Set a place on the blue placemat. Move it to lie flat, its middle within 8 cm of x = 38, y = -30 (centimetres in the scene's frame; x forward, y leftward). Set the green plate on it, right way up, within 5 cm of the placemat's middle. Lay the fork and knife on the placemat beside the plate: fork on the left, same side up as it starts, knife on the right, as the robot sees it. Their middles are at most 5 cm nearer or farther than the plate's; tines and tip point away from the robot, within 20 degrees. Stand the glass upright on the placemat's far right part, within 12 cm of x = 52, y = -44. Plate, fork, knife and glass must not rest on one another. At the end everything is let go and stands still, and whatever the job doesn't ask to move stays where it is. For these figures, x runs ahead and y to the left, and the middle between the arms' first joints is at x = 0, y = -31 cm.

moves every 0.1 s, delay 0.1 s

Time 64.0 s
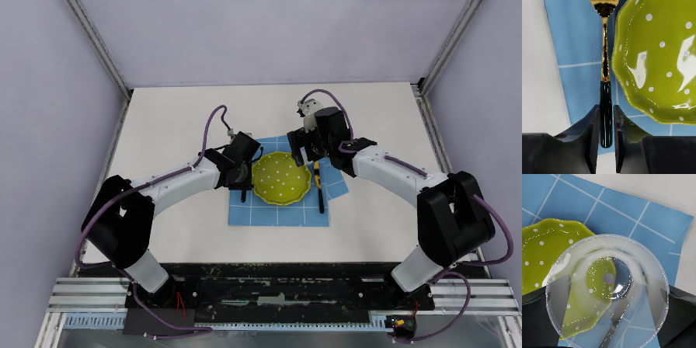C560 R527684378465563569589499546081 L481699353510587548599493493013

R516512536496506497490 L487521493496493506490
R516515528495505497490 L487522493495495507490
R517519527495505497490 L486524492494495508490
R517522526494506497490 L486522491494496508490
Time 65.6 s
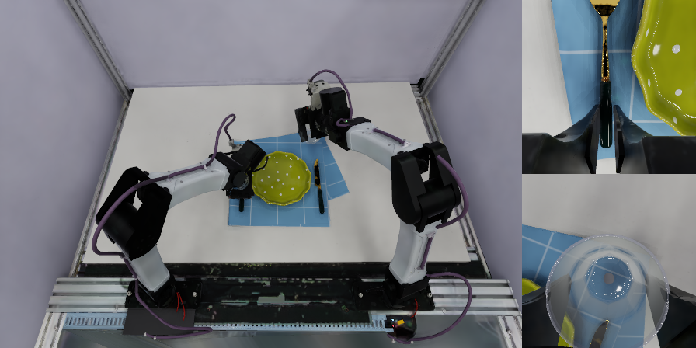C560 R535690401475562574594499533081 L477708350499592539600502499013

R505533493494500498490
R506531493495500498490
R506528493495500498490
R506527493495500498490
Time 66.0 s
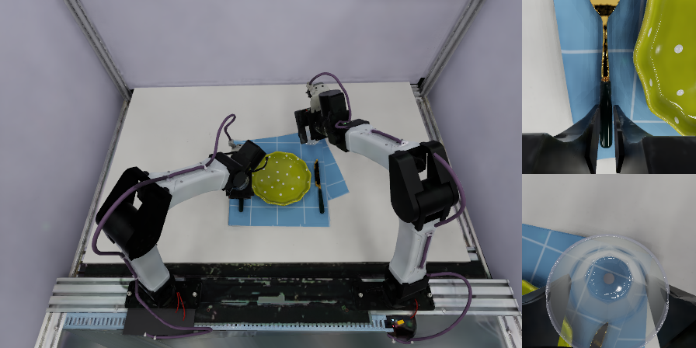C560 R535692401475562574594499533081 L477708349498592539600502499013

R506527492494500498490
R506527492494500498490
R505525492494500498490
R503518494496500498490
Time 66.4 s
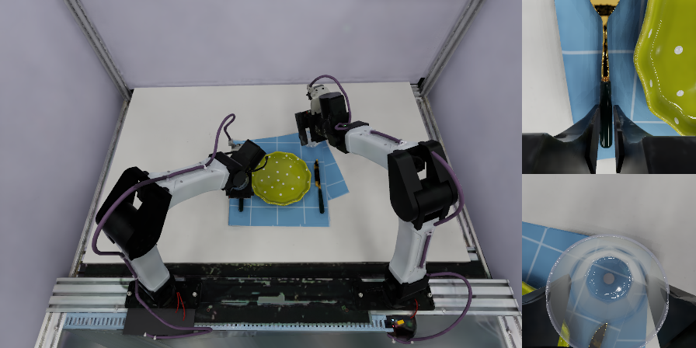C560 R536696400476564573594499533081 L477708350498592539600502500013

R500507497
R499498499
R499496500
R499496501
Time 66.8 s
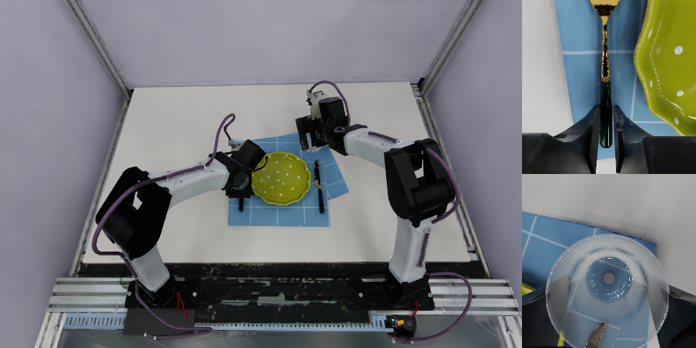C560 R536700399476567571595499533081 L477708350498592539600502500013

R499496500
R499496501
R499496501
R499496501
R499496501
R499496501
R500496501
R500502501 L501503500
R500507501 L501507500
R500507501500500500514 L501507500500501500514
R501507500500500500510 L501506500501501499513
R501508499499500500508 L500504499501501499512
R501509497 L500503498
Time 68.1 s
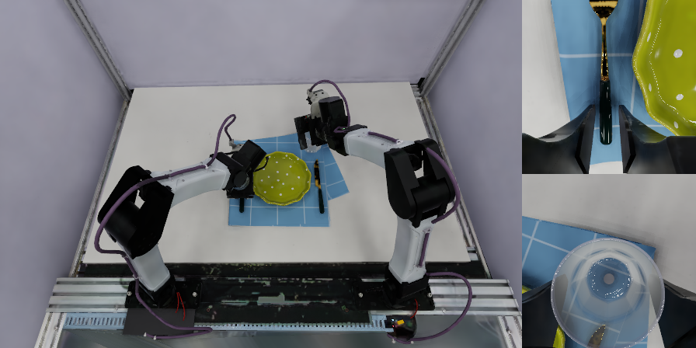C560 R536699400476565572595499532088 L478709350498592540600502500025

R501511495 L498504496
R501512494497499499500 L497504495
R501512495497499499500 L497504495
R502500491499499500500 L499491498502500499500
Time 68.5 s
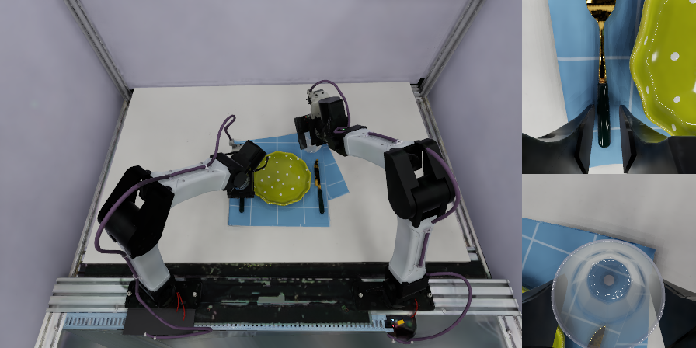C560 R536699400476564573595499532089 L478710351499591541600501500025

R503487488502499501500 L502476502506500496500
R505475484505500502500 L504463505509500493500
R505458485509500503500 L505454506512500492500
R503444489513500505500 L501451506513500491500
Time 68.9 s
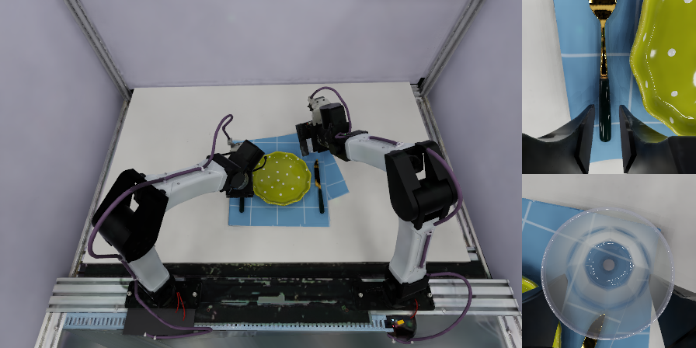C560 R538701395477567570595499533089 L478705351502590544600498500025

R503441491514500505500 L495455504512500492500
R504452489512500504500 L481464499508500496540
R504464487508500503500 L469470497505500498540
R505472486506500502500 L462475494502501500540
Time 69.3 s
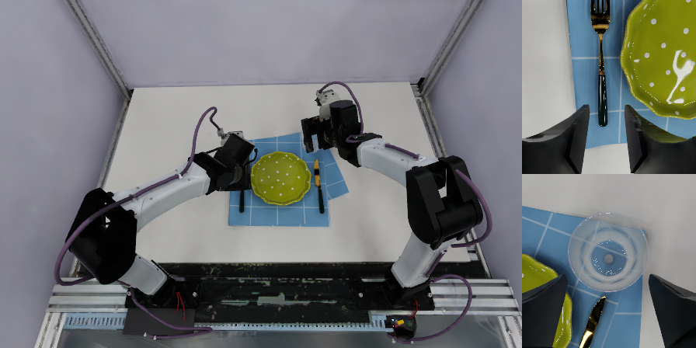C560 R539687391474558578595499532089 L476692353509583554599490500050

R507477480500500500500 L458480490499502501526
R510480473495500499500 L458482486498503501521
R512483467491500497500 L458483484497504501510
R510489472491500497500 L470489485497504501500
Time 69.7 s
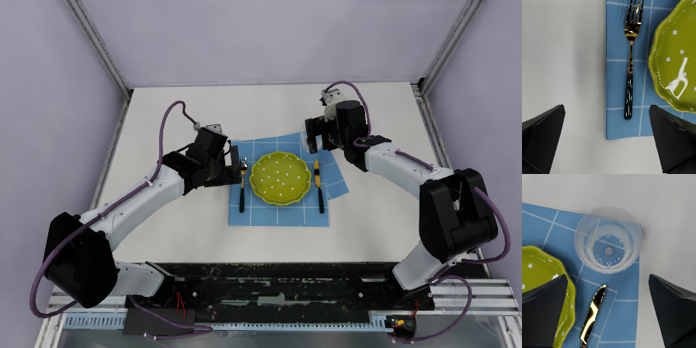C560 R541682386474557578595499532089 L463685353508582557599489502088

R516493468491501497500 L475490486497505501500
R522494465491503498500 L478493486496505501500
R527492461492504498500 L476493486496504501500
R533491461494506499500 L482494489497503501500
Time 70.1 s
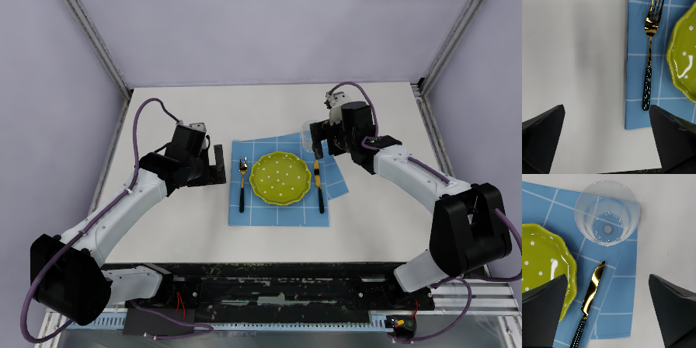C560 R545679378476563574595499532089 L454681351508582557599489502088

R533493464496507499500 L493496490498504500500
R531497468496507499500 L501499492498505500500
R527499473496506499500 L502500493498504500500
R519500482497504500500 L501500494498502500500
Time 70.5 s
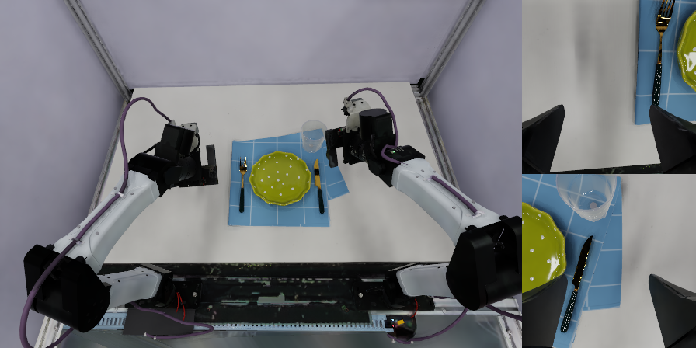C560 R554676369481564575596498526089 L450680350508582556600490501088

R516500484497504500500 L501500495
R514501485497503500500 L501499496
R513500485497503500500 L501499497
R512499487498503500500 L501498499
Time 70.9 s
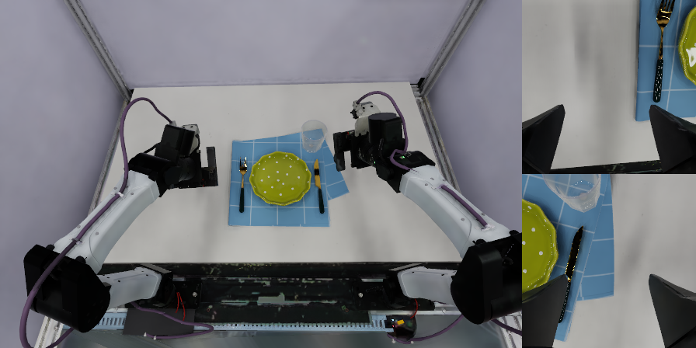C560 R558675365483564575597498523089 L450680348508584554600490500088

R510499488498502500500 L501498500
R510500488498502500500
R510500488497502500500
R510500488497502500500
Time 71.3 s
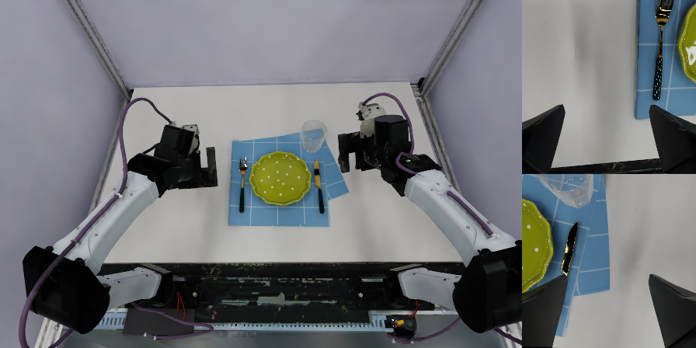C560 R561675363485564575598498521089 L450680348509584554600490499088

R507500490
R504501492
R503502493
R502502494
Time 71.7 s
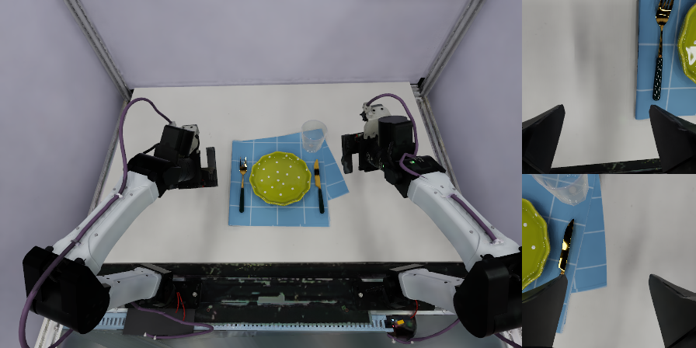C560 R562674362486565575598498519089 L450680348509584554600490499088

R502502494
R502502494
R502501495
R502500496
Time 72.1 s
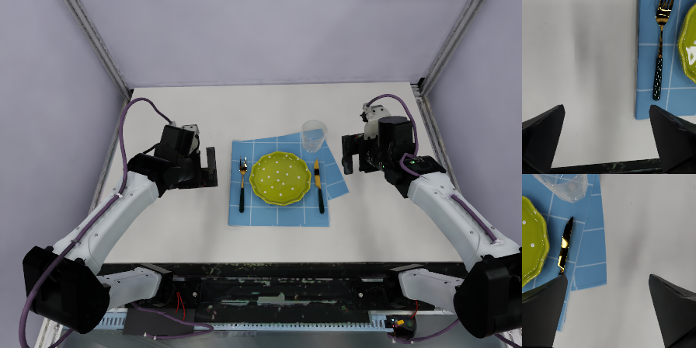C560 R563674362487566574598498519089 L450680348509584554600490499088

R501500498
hold
hold
hold
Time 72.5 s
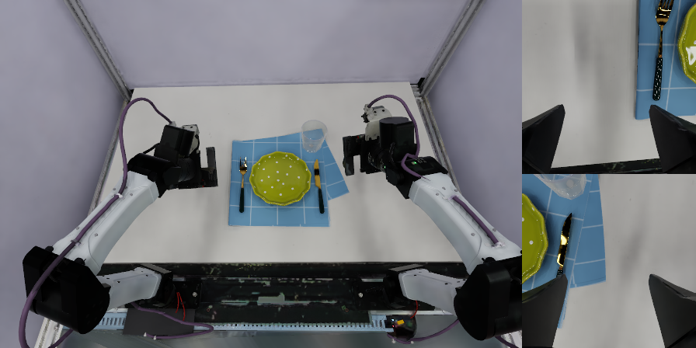C560 R563674361487566574598498519089 L450680348509584554600490499088

hold
hold
hold
hold
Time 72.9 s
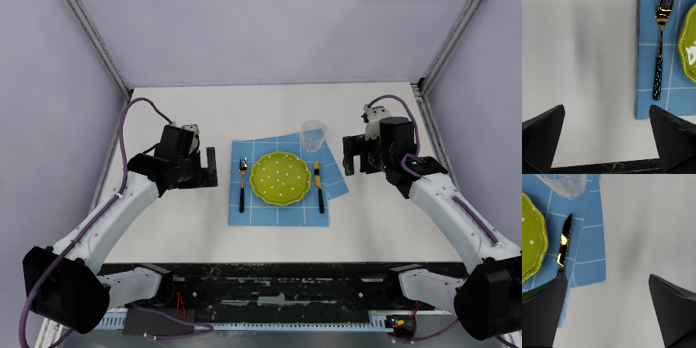C560 R563675361487566574598499519089 L450680348509584554600490499088

hold
hold
hold
hold
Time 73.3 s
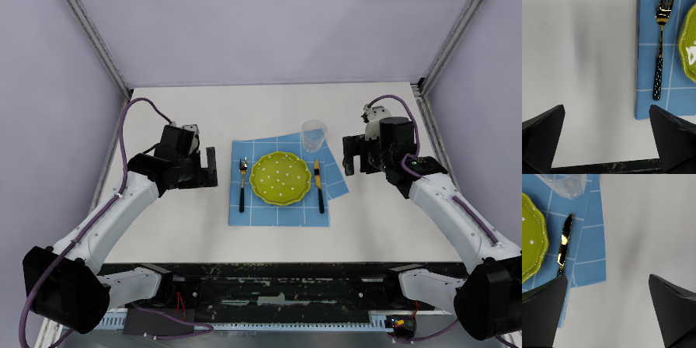C560 R563675361487566574598499519089 L450680348509584554600490499088

hold
hold
hold
hold
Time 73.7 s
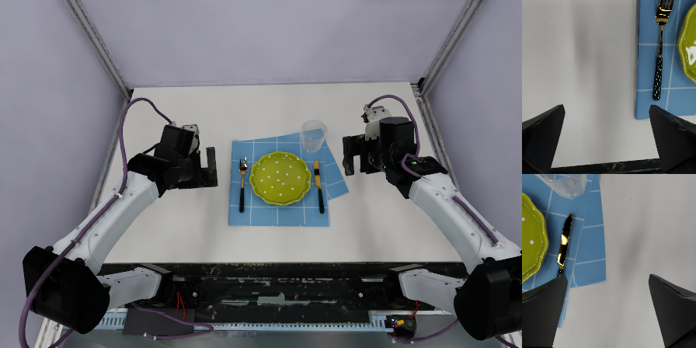C560 R563675361487566574598499519089 L450680348509584554600490499088

done
